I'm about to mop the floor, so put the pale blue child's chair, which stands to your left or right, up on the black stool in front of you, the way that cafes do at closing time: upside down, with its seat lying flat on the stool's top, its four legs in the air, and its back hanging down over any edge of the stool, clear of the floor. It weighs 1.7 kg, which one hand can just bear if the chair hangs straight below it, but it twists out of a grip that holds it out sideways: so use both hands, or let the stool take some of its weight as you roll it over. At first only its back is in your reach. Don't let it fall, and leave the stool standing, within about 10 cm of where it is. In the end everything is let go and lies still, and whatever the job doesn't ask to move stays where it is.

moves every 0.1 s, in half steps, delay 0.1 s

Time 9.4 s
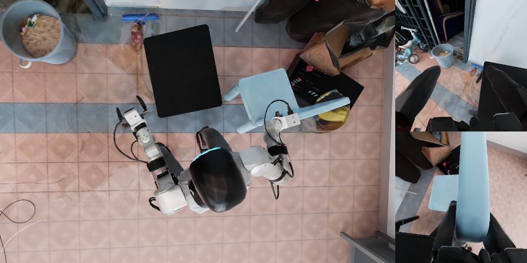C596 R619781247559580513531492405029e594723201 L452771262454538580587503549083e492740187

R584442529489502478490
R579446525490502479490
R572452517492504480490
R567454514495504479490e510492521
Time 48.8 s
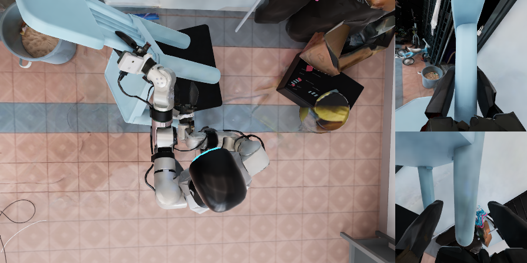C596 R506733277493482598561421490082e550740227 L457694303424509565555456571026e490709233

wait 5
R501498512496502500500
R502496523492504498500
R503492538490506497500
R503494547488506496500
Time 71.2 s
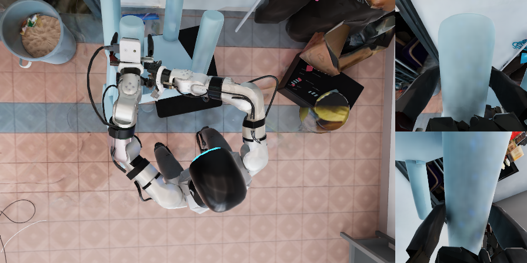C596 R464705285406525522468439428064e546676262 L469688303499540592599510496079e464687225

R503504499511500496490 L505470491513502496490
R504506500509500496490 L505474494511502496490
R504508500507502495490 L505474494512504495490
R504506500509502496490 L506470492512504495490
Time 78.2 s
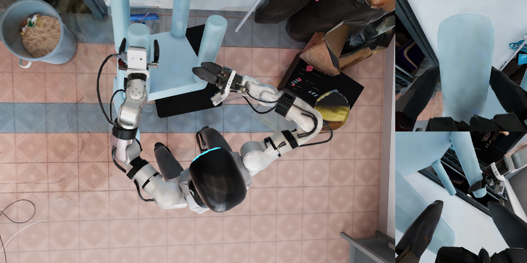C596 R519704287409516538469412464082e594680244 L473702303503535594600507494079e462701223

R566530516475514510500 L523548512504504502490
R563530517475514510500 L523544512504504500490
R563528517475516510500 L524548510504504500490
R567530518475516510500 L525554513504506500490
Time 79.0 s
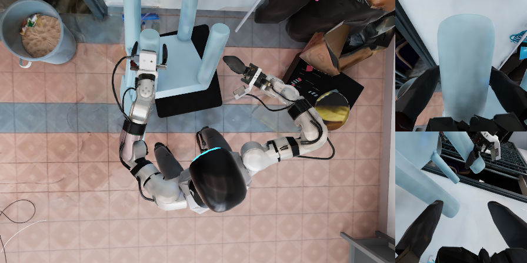C596 R542712295416517552475404491082e598682237 L479723307505534594599508492079e466711222

R534518508486510506500 L519528507504504500490
R527516505488508505500 L521520506504506500490
R525516504489508504500 L521516506504506500490
R528516503489508504500 L522518509504506500490
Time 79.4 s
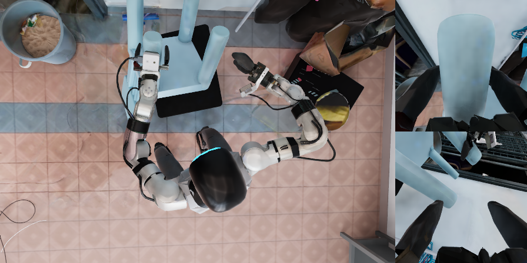C596 R548714296418518555477403498082e599682236 L480729308505534594599508491079e468714222

R523514503491506504500 L523518507503506499490
R520514501492506503500 L522516505
R513512500493504501500 L520510501
R510510498492504503500 L519508503
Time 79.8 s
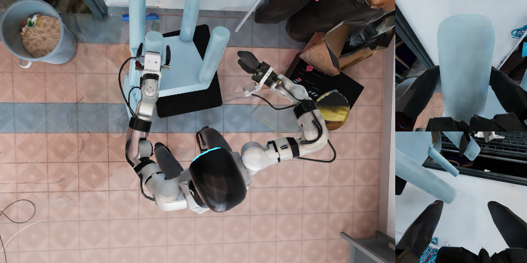C596 R551715297420518557479402501082e599682236 L481732308507534594599507490079e470715222

R513512500492504503500 L521508504
R515514501492504503500e495490504 L522510505504504500490
R515512501493504501500 L525508504504506500490
R504502500 L523504503503506499490
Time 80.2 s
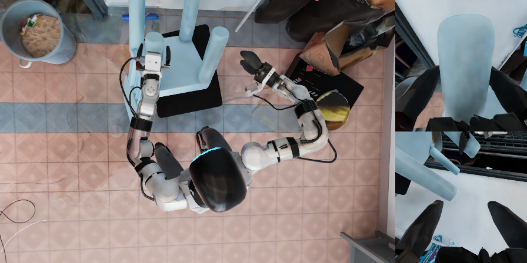C596 R554718297422521559478403506082e599682236 L481734309506534594599508491079e470716222

R497492501 L520498501503506499490
L520496501
L520496501
L520494501
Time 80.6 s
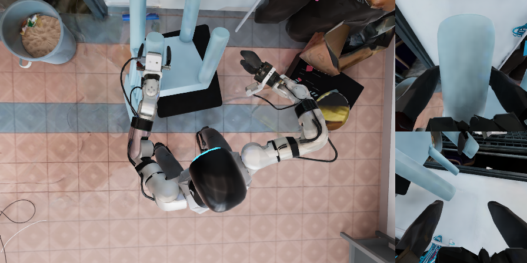C596 R553716298421519559479402505082e598681236 L482735309506534594599508490079e471716222

R501504498 L518494500
L513496500
L509498500
hold
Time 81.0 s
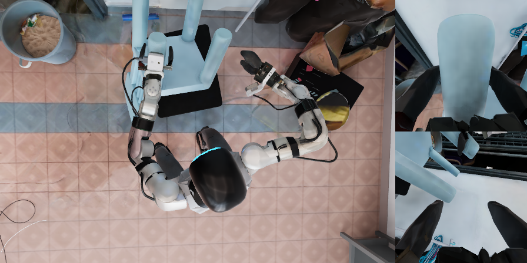C596 R554716298421519559480402506082e598681236 L484734309508532594599508489079e471717222

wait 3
L500510500
L504518502
L508538502504500502490
L510552503504500505490
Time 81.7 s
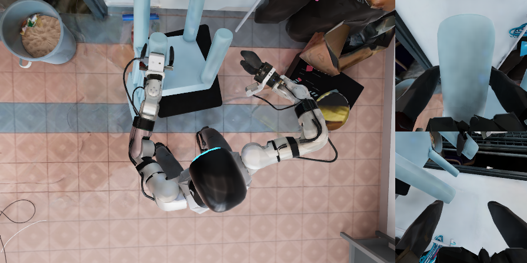C596 R554716298421520559480402506082e598681236 L485737309509532594599507489079e473718222

L504564497506500505490
L494568495506500505490
L476562486505500503490
L464554477503500499490
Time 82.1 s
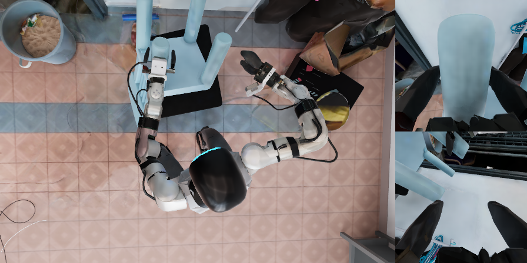C596 R554716298421520559480402506082e598681236 L485748308508529596599507489079e476722221

L459546466498502495490
L451550459491502491490
L450552452487502491490
L454552450484500487490
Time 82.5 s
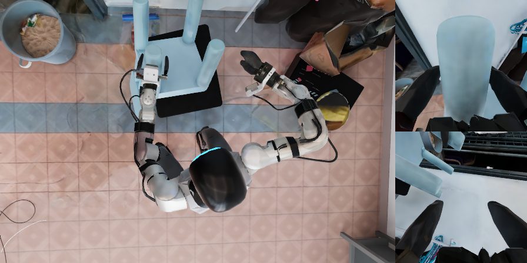C596 R554716298421520559480402506082e598681236 L477753303511527596599503488079e474724216

L463554445483500489490
L471556443483502489490
L485562441481504493490
L495570439480504495490
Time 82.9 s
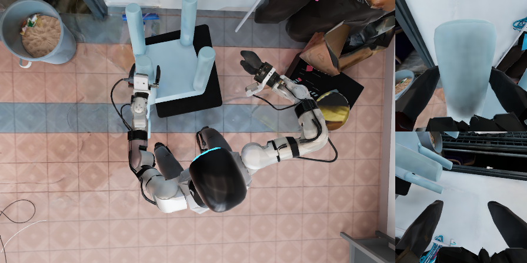C596 R554716298421520559480402506082e598681236 L470759294511531594599499488079e470726210

L505576437479504496490
L511580434479504498490
L516586429475506501490
L519592427471506503490
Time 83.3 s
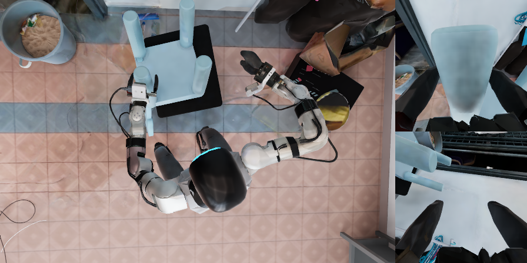C596 R554716298421520559480402506082e598681236 L469765287511534593599499489079e468729204

L522594426469506504490
L519596427467504503490
L519592431468502502490
L517590435468502502490
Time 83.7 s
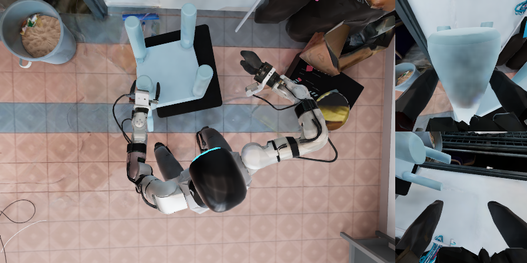C596 R554716298421520559480402506082e598681236 L471770281511537592599503487079e468730200

L515588436467500499490
L515588436467502499490
L514586437467500499490
L511586438467500499490
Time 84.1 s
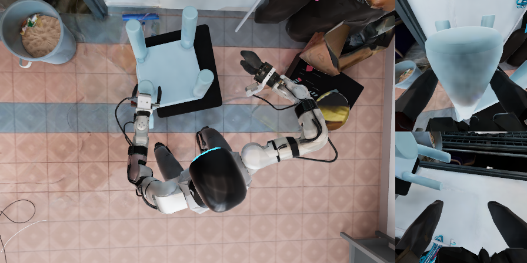C596 R554716298421520559480402506082e598681236 L472773278510539591599504487079e468731198

L511580443468500497490
L511578443468500497490
L510580440468500497490
L511582438467500499490
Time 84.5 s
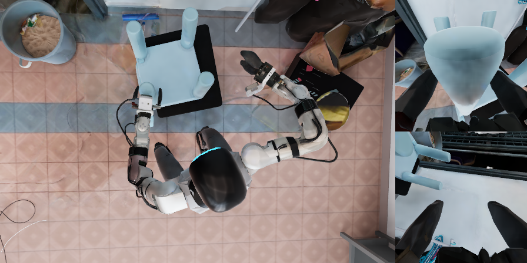C596 R554716298421520559480402506082e598681236 L473774276510541591599505487079e468731197

L509580442470500498490
L509576446470500498490
L508574448471500496490
L507570450471500496490
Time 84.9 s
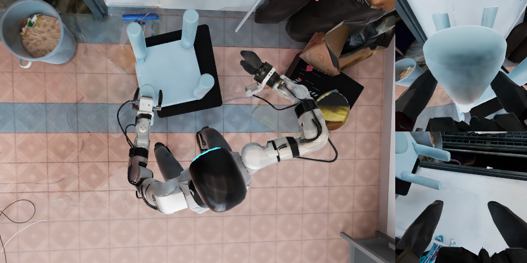C596 R554716298421520559480402506082e598681236 L473775275510542590599506486079e468731196

L507570450471500496490
L507570450471500496490
L507564454472500497490
L508556462476500499490e511510488
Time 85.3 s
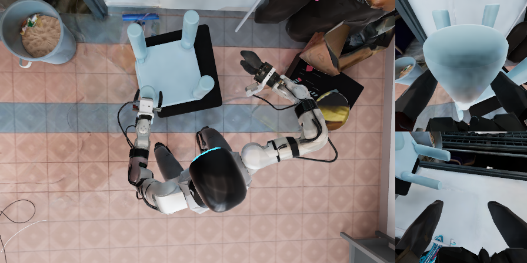C596 R554716298421520559480402506082e598681236 L473778273510544589599504487079e469732196

L508544471480502499490
L501522485490502502490
L505506496
L504506497
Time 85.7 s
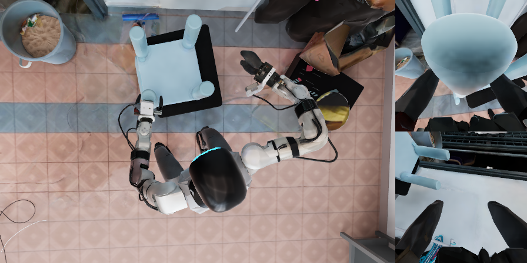C596 R554716298421520559480402506082e598681236 L473783270509551585599502488077e470732194

L504504497
L502504496
L504504497
L504504497
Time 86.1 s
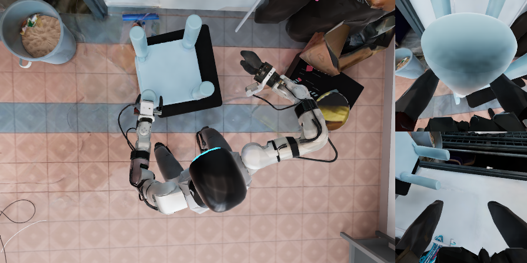C596 R554716298421520559480402506082e598681236 L473783270510552585599503487077e470732194

L502504496
hold
L499502497498500499514
L501502498498500499507
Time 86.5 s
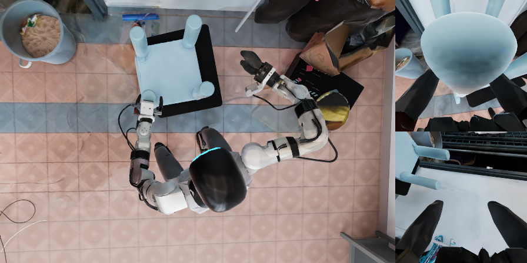C596 R554716298421520559480402506082e598681236 L473784269510552585599503486077e470733194

L502500501500500500505
L494490508506496501500
L492490507506496501500
L493492505
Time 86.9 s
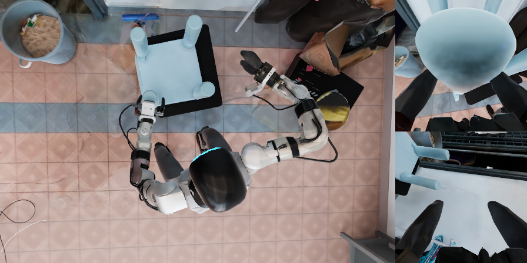C596 R554716298421520559480402506082e598681236 L475785268512553584599502485082e470733194

L492496494
L490500479
L487506451
L484512434
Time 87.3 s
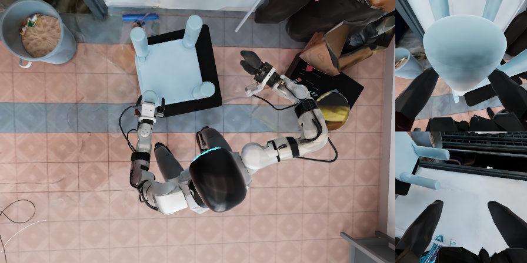C596 R554716298421520559480402506082e598681236 L474784266512551585599501486082e470733191

L485508445
L488500458
L487498460
L486500457
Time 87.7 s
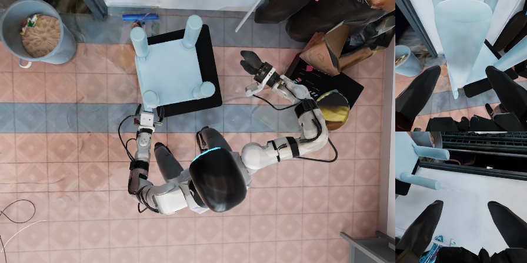C596 R554716298421520559480402506082e598681236 L473784257512551585599501485082e468732184

L489500465
L489500470
L488502476
L487502478
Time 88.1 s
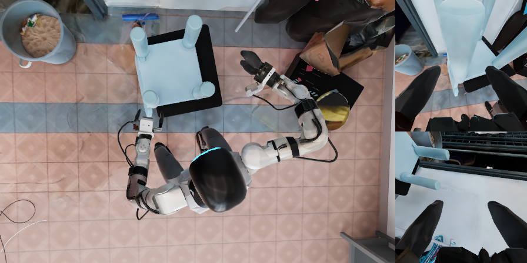C596 R554716298421520559480402506082e598681236 L473783253513550585599501485082e467731180

L487504478
L486504475495498504500
L486504475495498504500
L487504478
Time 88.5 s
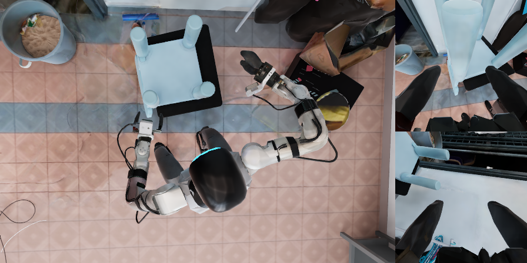C596 R554716298421520559480402506082e598681236 L473783250512551585599501485082e467730178

L488506483
L488506487
L488508489
L489508490
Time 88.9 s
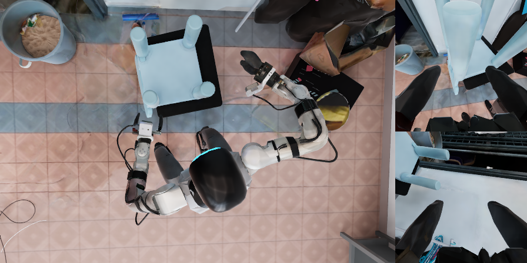C596 R554716298421520559480402506082e598681236 L473783250512550586599501485082e466729177

L488508489495498502500
L491508491
L495506493
L497504496
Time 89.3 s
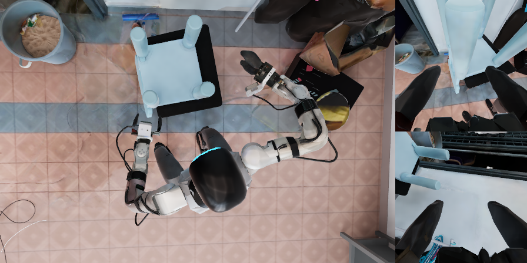C596 R554716298421520559480402506082e598681236 L471783249511552585599502486082e466729177

L497502496
hold
hold
hold
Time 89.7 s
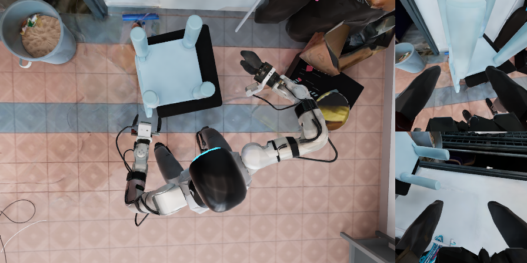C596 R554716298421520559480402506082e598681236 L471784248511552585599502486082e466729177

hold
hold
hold
hold
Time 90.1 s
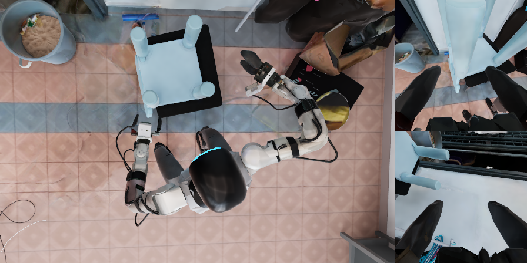C596 R554716298421520559480402506082e598681236 L471784248511552584599502486082e466729177

hold
hold
hold
hold
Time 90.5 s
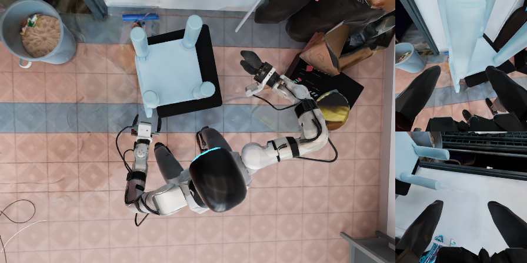C596 R554716298421520559480402506082e598681236 L471784248511552584599502486082e466729177

hold
hold
hold
hold
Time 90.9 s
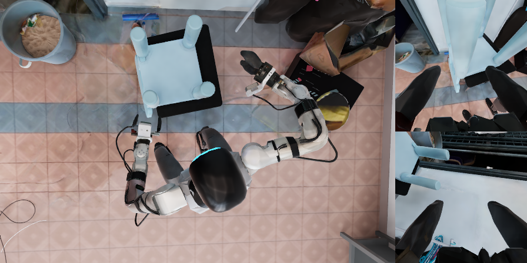C596 R554716298421520559480402506082e598681236 L471784248511552584599502486082e466729177

done
